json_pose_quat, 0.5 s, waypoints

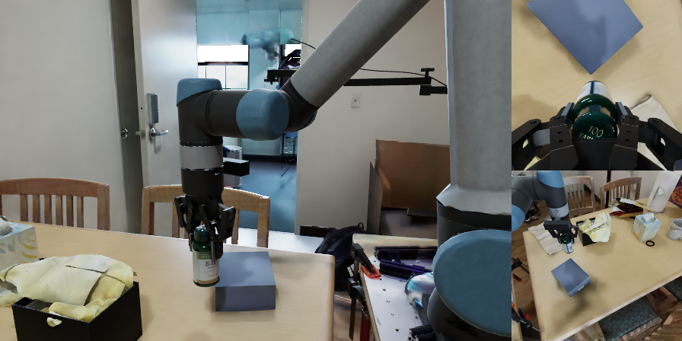R 457 -55 157, -1 0 -100, -89 45 1, 47. Camera 253 522 443, 18 -96 -22, -98 -19 1
{"arm": {"position": [0.457, -0.055, 0.157], "rotation": [0.005, 0.522, -0.853, -0.005], "gripper": 0.047}}

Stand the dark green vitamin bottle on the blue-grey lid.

{"arm": {"position": [0.410, -0.167, 0.159], "rotation": [0.003, 0.522, -0.853, -0.002], "gripper": 0.007}}
